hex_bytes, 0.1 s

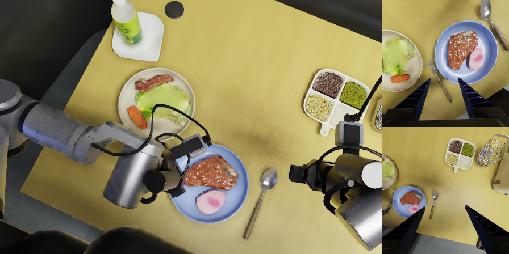R 273 775 75, 4 95 30, 99 0 -15, 102. L -41 918 100, 24 96 13, 47 0 -88, 73. Camera 1008, 0 98 21, 100 0 0

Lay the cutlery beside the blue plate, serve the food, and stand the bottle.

8008008008008008000007BB6CB7EB8037FA7EF3EC
